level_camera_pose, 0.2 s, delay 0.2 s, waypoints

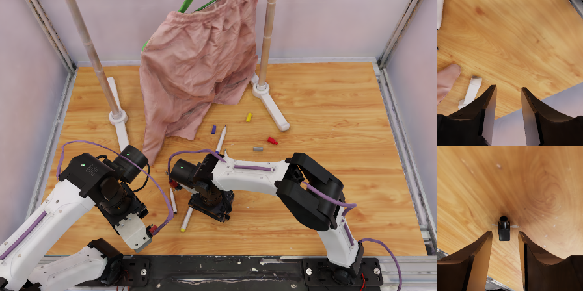R -16 956 331, -3 100 3, 46 -1 89, 32. L -264 814 304, 2 100 2, -76 3 -65, 30. Camera 979, -2 86 50, 100 3 0
R496739333497600503546499589032 L434703326502600502424503435030

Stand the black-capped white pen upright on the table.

R497740332497600502545499589032 L434704326502600502425503434029
